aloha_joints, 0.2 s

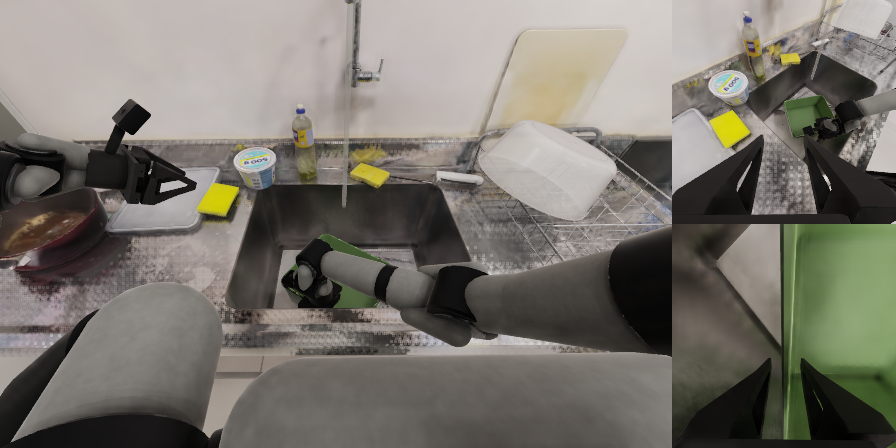R joints -20 -13 -58 -57 17 75 -1, 396 97 109, -1 1 -100, 83 -56 -1, 35. L joints 19 60 56 -130 41 53 -71, 470 332 495, 53 -62 -57, -73 -68 6, 49. Torso joints 680. Base. Camera 63 56 795, 69 0 -72, -1 -100 -1
[0.328, 1.056, 0.980, -2.275, 0.718, 0.931, -1.243, 0.54, -0.346, -0.225, -1.006, -0.994, 0.288, 1.303, -0.011, 0.39, 0.680, 0.000, 0.000, 0.000]

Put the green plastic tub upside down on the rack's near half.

[0.328, 1.056, 0.980, -2.275, 0.718, 0.931, -1.243, 0.55, -0.348, -0.247, -1.008, -0.958, 0.271, 1.295, -0.008, 0.00, 0.680, 0.000, 0.000, 0.000]
